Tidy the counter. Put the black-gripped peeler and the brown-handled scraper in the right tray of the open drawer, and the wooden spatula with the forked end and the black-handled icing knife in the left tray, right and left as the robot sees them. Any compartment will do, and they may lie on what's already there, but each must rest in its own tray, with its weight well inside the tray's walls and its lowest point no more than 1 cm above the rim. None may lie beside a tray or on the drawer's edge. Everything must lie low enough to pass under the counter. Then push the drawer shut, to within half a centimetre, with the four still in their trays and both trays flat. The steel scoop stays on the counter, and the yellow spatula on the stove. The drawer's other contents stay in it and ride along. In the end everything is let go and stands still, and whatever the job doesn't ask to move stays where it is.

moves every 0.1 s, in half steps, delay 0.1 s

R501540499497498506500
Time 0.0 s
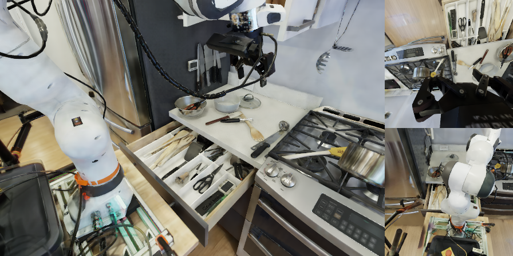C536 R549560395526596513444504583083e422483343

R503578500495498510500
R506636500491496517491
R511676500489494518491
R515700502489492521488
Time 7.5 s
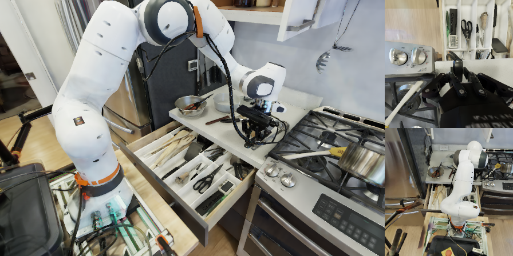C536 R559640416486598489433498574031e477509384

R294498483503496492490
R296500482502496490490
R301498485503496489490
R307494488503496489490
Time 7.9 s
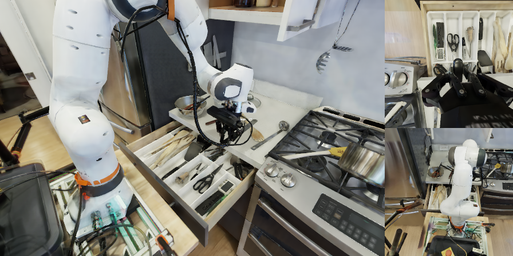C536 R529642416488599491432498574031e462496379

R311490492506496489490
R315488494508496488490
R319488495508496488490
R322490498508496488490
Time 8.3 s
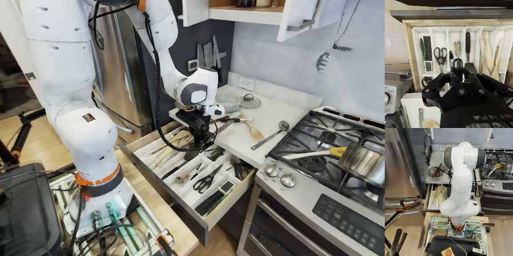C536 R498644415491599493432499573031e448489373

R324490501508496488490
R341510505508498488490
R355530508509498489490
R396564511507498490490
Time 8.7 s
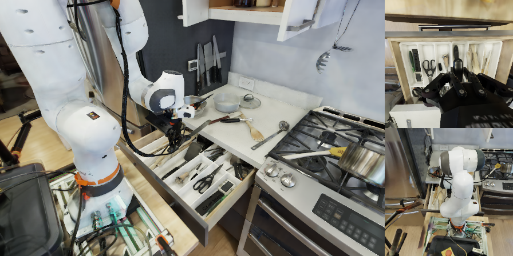C536 R471647414496600496431500572031e440486370

R429592514506500495490
R467614517
R489632521
R502636523
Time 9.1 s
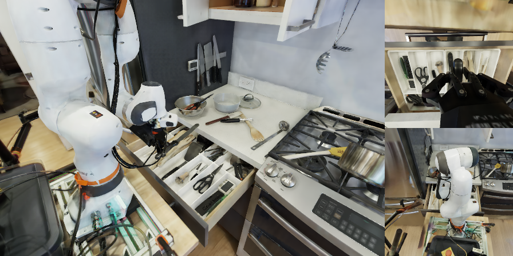C536 R461658412500600499431501572031e443491381

R509634527
R511628530
R511622530
R510610529
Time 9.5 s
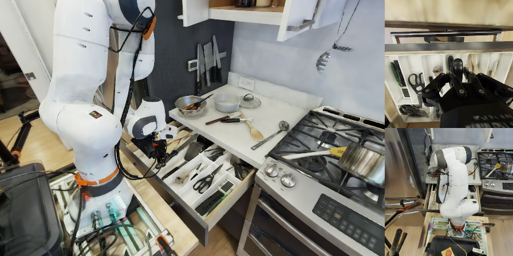C536 R460671412500600498432501573031e453502397

R509602527
R509590524
R508580523
R510560523501494501490
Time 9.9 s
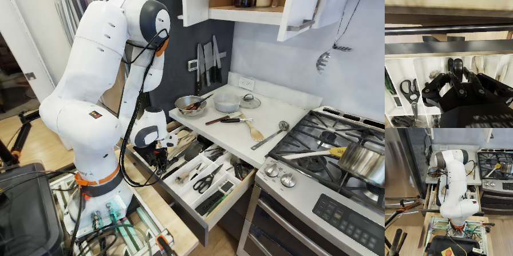C536 R460683412499600497432501574031e460515407

R510544523501494501490
R513530523501494501490
R513522523501494501490
R513520523503494500490
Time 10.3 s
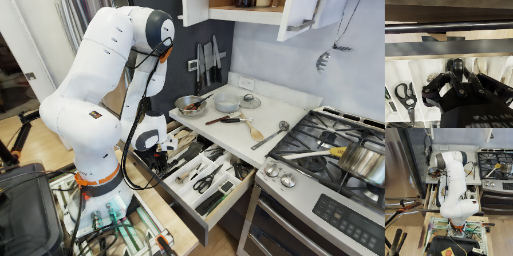C536 R460686412499600497433501574031e462519410

R513520520501494501490
R509518516
R508516509
R504510502
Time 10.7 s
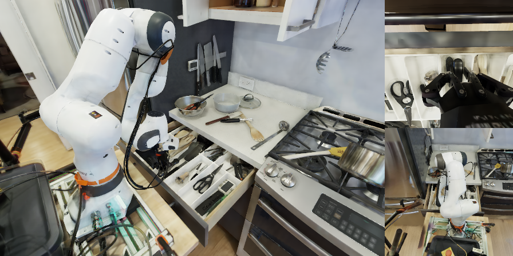C536 R461688415499600498431501572031e463521411

R501504499
hold
R496496498
R496496498
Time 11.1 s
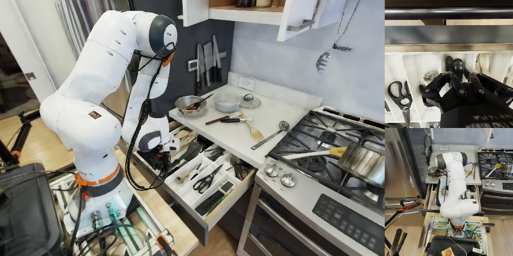C536 R462689415499600498431501572031e464522411

R496496498
R497494500
R497494500
R500494500
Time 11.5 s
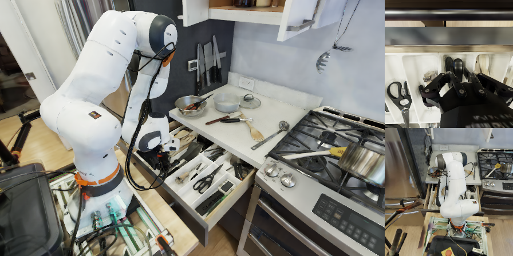C536 R461690415498600498430500572031e464522411

R500494500
R500494500
R500494500501502499514
R500494500500502500512
R499496499500502500512
R499496499500502500506
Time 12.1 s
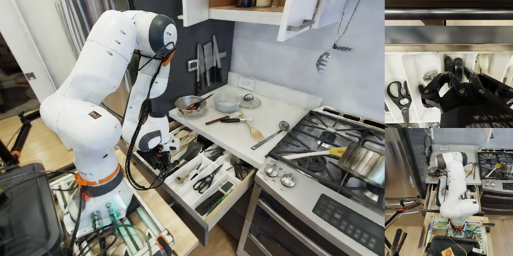C536 R461689415498600498430500572043e464522411

R497498497
R496500496
R497500497
hold
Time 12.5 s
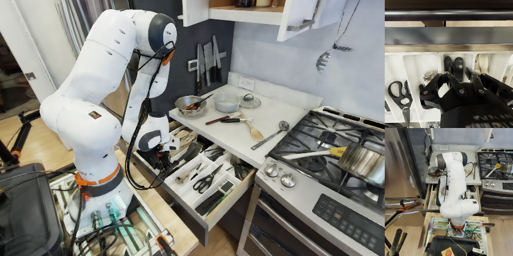C536 R461689415498600498431500572043e464521411

hold
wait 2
R501462501
R503424503
R509368510499502501500
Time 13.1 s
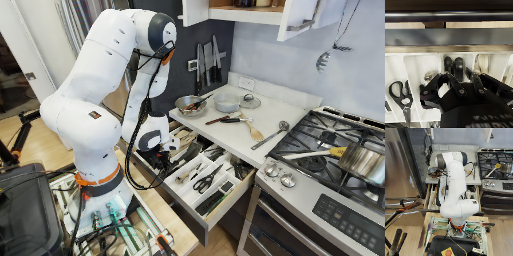C536 R461687415498600498431500572043e461516407

R515326516499506501500
R529298528499510501500
R541286536499512501500
R565300562501514501500
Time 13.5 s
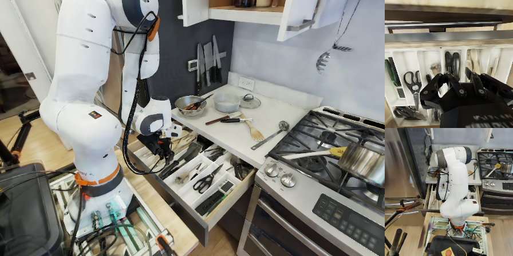C536 R465668417496600495433501574043e452500394

R578320588501514501500
R600370609500514503500
R622418627498514504500
R638466642497512506500
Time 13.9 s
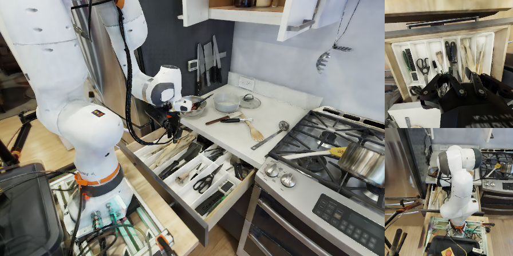C536 R479640430494600496439499580043e441487373

R648502649494512505500
R653526655494510505500
R656540661493510507500
R656546664494512508500
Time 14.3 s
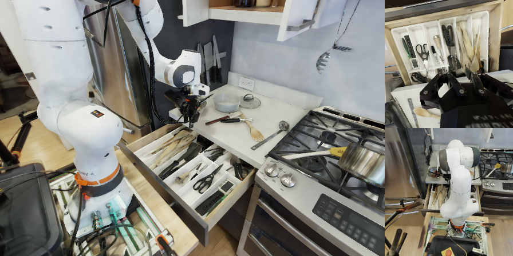C536 R499634448494600495444500583043e448492382

R656546669495512510500
R650546669497512508500
R646546670497512508500
R620548648498510510500
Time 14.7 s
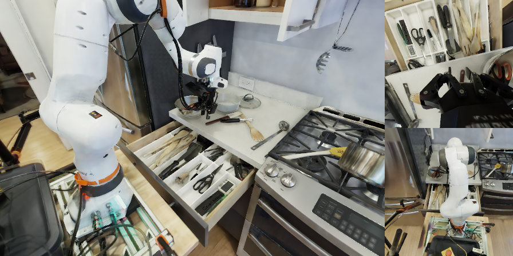C536 R521634467492599493449502586043e459504396

R595548630500508508500
R558550596501504507500
R528546569501502507500
R508542550503500506500
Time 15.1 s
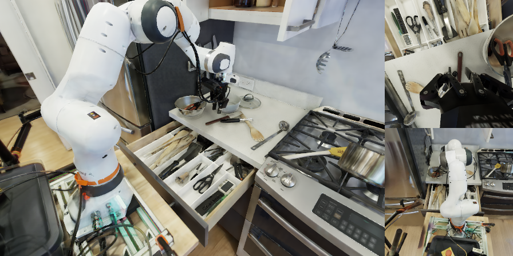C536 R534636478490599492452503588043e467516404

R496538539503500506500
R493534534503500506500
R490534531503500506500
R492532527
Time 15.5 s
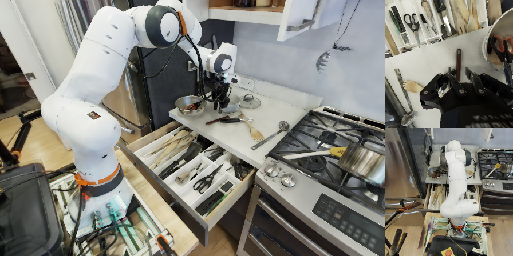C536 R534637481489599492453502588043e468519406

R492528521
R495518513
R498506507
hold
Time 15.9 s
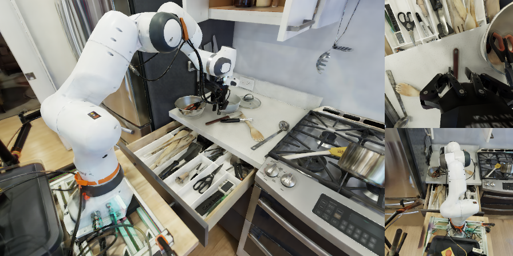C536 R533641483488599492453501588043e469523408

R502492496
R500494494
R499496493
R499496493
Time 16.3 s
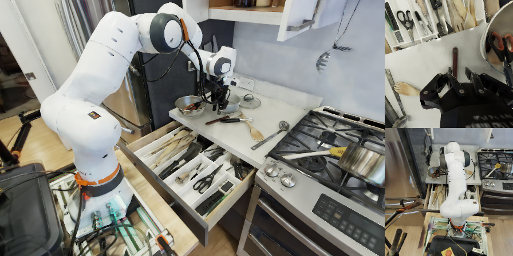C536 R533641484488599493452501588043e469523408

R499496493
R499496493
R497496494
R496496496
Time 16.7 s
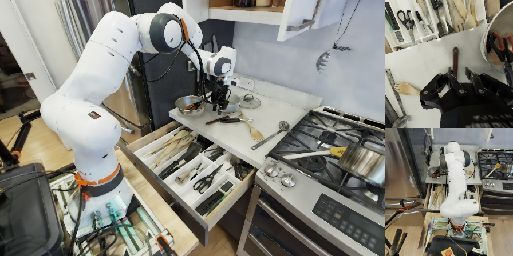C536 R534641484488599493452501588043e469523408

R496496496
R496496496
R496498496
R496500496
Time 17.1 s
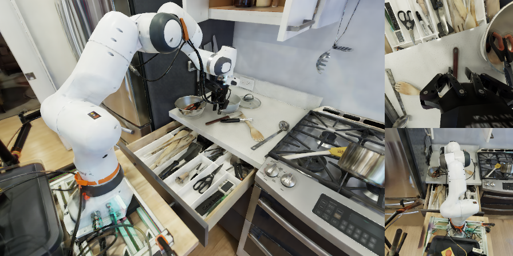C536 R534640484488599493452501588043e469523408

R497500497
hold
hold
hold
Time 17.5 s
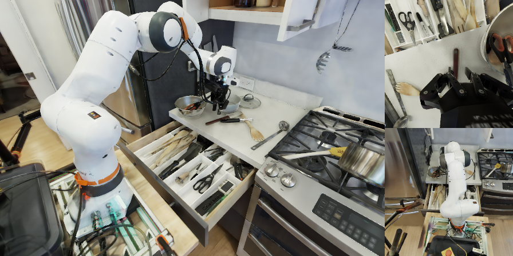C536 R533640483488599492452501588043e469522408

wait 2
R494528500
R490554498
R492568500
R497574506
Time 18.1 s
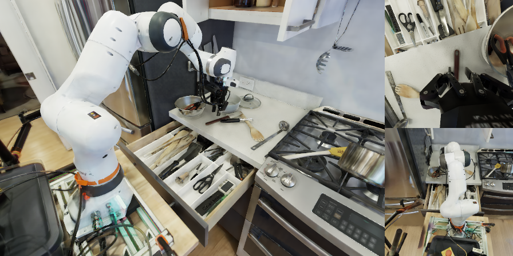C536 R532643482487599492452501588043e469523408

R501566513
R505556514
R505544517
R506536519
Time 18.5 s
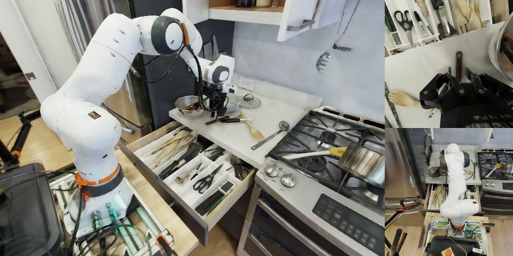C536 R531651480487599491452501588043e470525409

R506530519
R508526520
R509522519
R509520519
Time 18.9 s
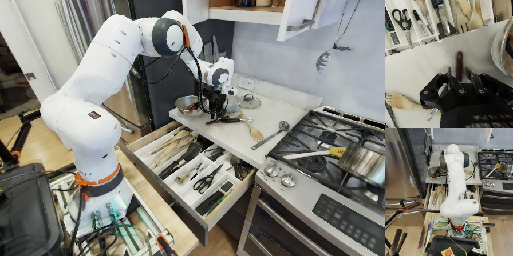C536 R531652480487599491452501588043e470526410

R509518519
R509518519
R508516517
R508512514
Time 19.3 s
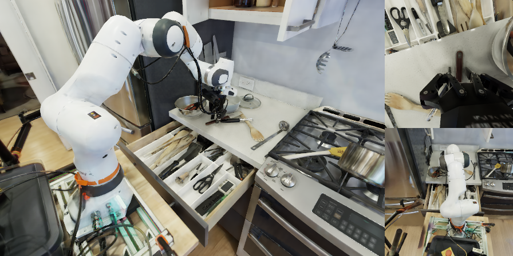C536 R531654481488599492452501588043e470527410

R507506510
R505500506
R503498503
hold
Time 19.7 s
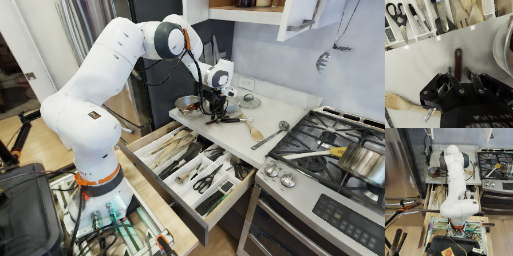C536 R532655483488599493452501588043e471529411

hold
R499498496
R499498496
R497498497
R497498497
R496498498
R497498497
R497498497
R497498497
R497498497
R497498497500502500460
